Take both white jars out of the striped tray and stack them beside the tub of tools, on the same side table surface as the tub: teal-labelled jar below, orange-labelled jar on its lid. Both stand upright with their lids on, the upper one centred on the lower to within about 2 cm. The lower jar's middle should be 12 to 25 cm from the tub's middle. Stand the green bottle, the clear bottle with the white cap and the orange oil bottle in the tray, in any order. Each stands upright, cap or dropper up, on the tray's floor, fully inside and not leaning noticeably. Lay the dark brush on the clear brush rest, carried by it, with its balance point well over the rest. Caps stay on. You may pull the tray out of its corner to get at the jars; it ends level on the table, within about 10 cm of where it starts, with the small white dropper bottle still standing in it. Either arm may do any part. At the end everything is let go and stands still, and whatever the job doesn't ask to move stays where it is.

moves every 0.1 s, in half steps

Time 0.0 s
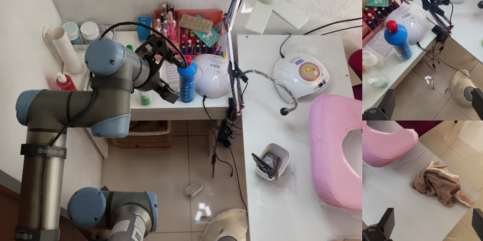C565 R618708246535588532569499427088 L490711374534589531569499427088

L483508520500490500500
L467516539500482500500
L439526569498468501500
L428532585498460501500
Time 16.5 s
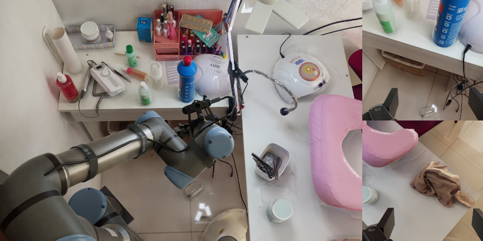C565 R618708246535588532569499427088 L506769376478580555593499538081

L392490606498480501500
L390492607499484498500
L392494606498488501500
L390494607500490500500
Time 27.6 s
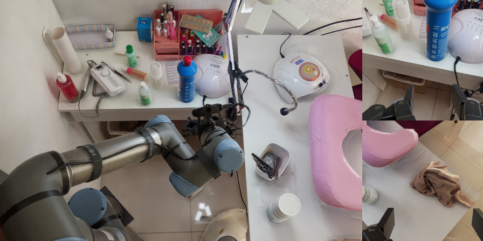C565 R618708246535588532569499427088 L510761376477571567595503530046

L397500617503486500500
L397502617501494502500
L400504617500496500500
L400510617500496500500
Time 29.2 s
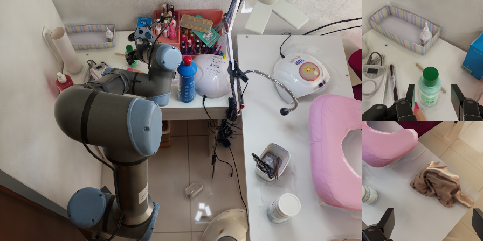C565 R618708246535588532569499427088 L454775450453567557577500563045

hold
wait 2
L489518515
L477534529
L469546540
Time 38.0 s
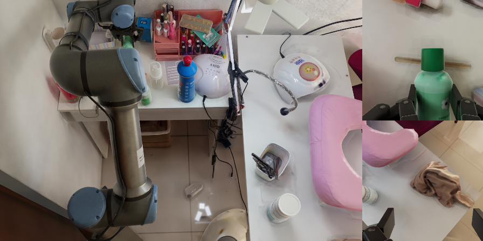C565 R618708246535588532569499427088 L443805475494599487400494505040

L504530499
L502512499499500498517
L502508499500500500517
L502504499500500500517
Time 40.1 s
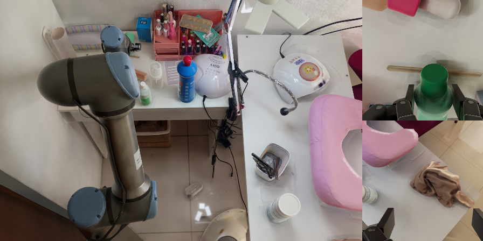C565 R618708246535588532569499427088 L442808474502588547400500505045

L500502497500500500460
L502502499500500500460
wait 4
L496466495497504502490
L492432493495506506490
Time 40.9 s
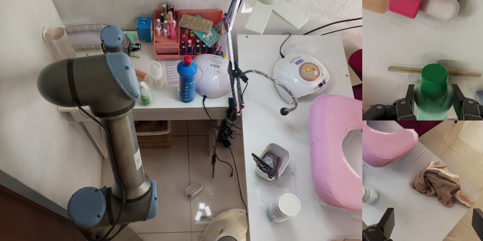C565 R618708246535588532569499427088 L442805473502589545400499506045

L478406484488522524490
L468412476480536537490
L460418472473546547490
L459424478474544546490
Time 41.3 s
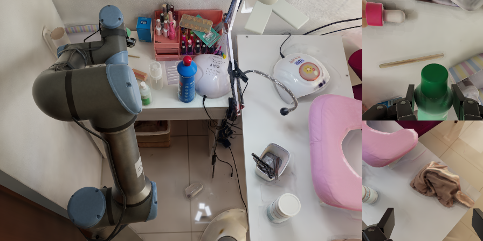C565 R618708246535588532569499427088 L436791469490594533407479529045

L458432486474544546490
L455440493474546546490
L454448504474546546490
L451454511474546546490
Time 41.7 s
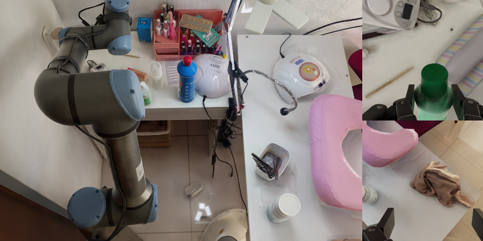C565 R618708246535588532569499427088 L428780468470593523429462559045

L451460518474544546490
L450462516471544546490
L451462518471544546490
L450462519471544546490
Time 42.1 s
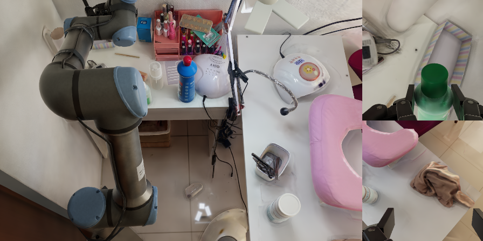C565 R618708246535588532569499427088 L419774471450584518461459582045

L446468522474544546490
L442472522474546546490
L433484527474546546490
L424496528471544546490
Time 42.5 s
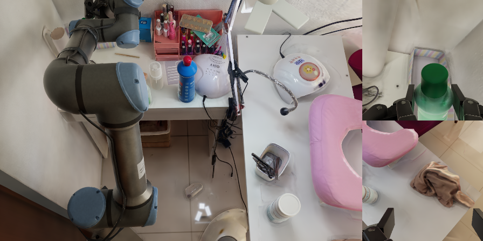C565 R618708246535588532569499427088 L407769475432570523499468595045

L408514533471544546490
L398524537471544546490
L392540539474544546490
L391546540474542546490
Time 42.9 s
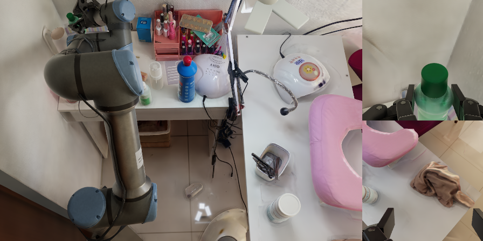C565 R618708246535588532569499427088 L389774482422553533532490594045

L423564526481530531490
L456574515489516518490
L488572504498504504490
L493566500
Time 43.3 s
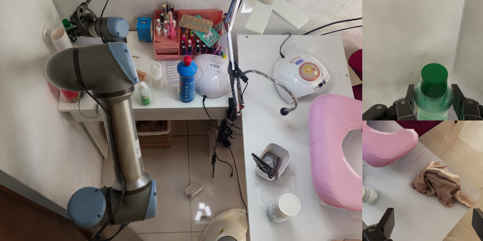C565 R618708246535588532569499427088 L381787485420547537543501590045

L497540500
L498524501
L500506503
hold
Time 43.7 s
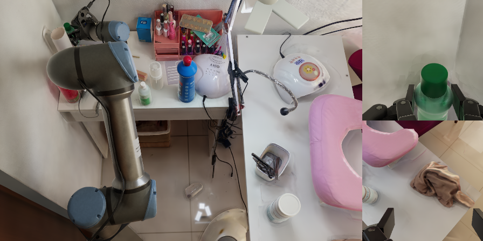C565 R618708246535588532569499427088 L381792485420547537542500591045

hold
hold
hold
L500500500500500500514
L500500500500500500512
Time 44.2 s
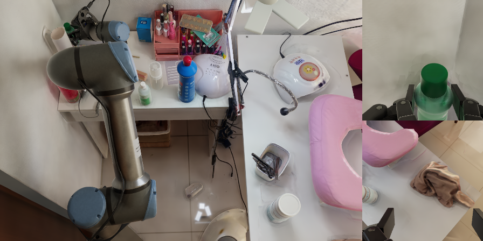C565 R618708246535588532569499427088 L381792485420547537542500591046

L520482490500500500512
L539464482500500500508
L560448471498500497500
L566448469495500494500
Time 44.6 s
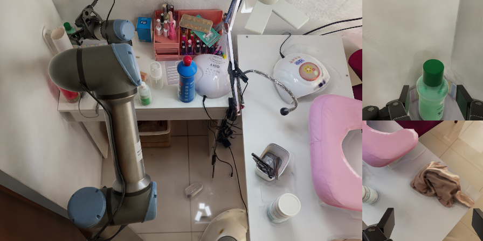C565 R618708246535588532569499427088 L388786481421548537542501591057

L589452460486496478500
L609456453480494465500
L623462445473492453500
L623468445470492448500
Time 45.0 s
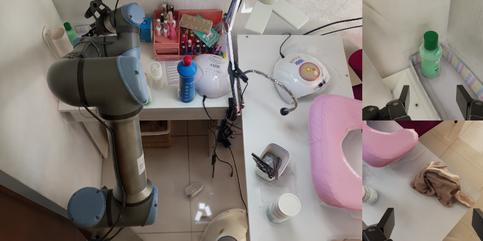C565 R618708246535588532569499427088 L408780473433570525540505592057

L612478446470492445488
L604484449470492445488
L588498451470492445488
L580502454467490445500
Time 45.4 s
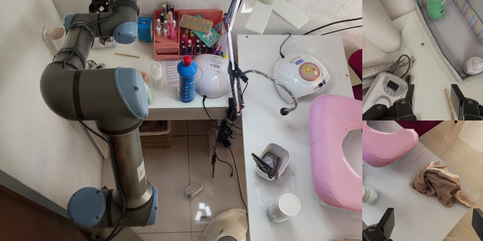C565 R618708246535588532569499427088 L427778463462592506537510592044

L569512455467490445500
L565514457468490446500
L558524458468492446500
L557526459467492445500
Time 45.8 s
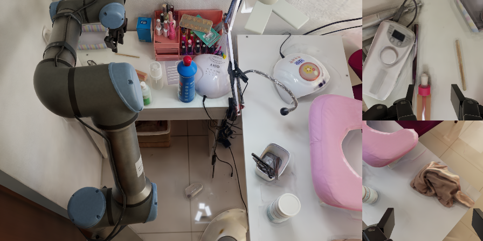C565 R618708246535588532569499427088 L439781455496599484536516592044

L549532462467492445500
L545534463468490446500
L534534468474492454500
L524530472476494460500
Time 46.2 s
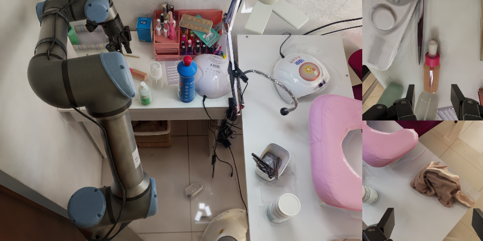C565 R618708246535588532569499427088 L447788449528590466537522590044

L512516486486498478500
L504506495494500492500
hold
hold
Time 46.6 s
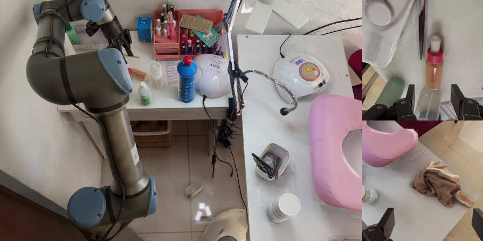C565 R618708246535588532569499427088 L447789447534586463538523589044

hold
hold
L505520496
L507542492
L509562491
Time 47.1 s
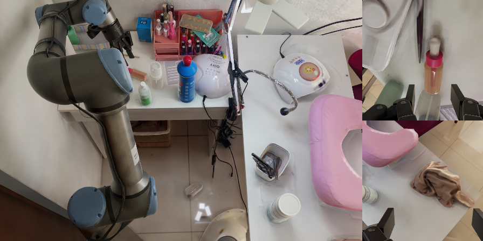C565 R618708246535588532569499427088 L448794447534587463538523589044

L510566490
L513562488
L514556485
L512542486
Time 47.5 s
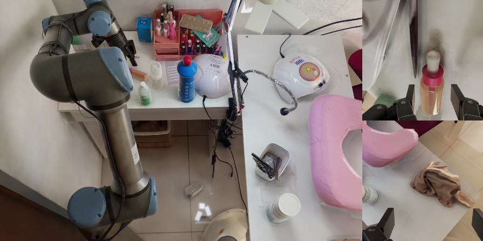C565 R618708246535588532569499427088 L450803445534587463538523589044

L512532489
L509518491
L505514494
L502508496500500497460
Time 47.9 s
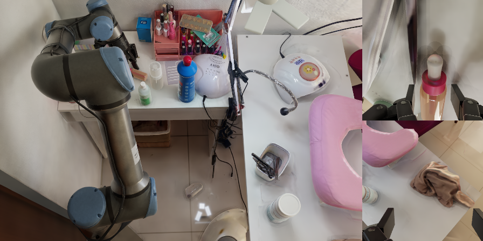C565 R618708246535588532569499427088 L451807443534586463538523589044

L502506499500500497460
L502504499500500500460
L500502500500500500468
L500502500500500500468
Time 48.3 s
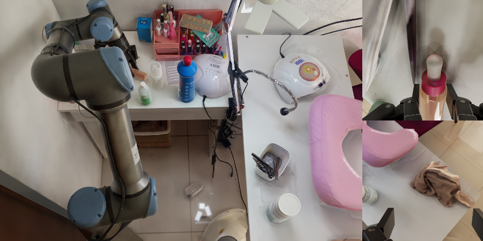C565 R618708246535588532569499427088 L452808443534586463538523590032

L500502500500500500468
hold
hold
L498474504
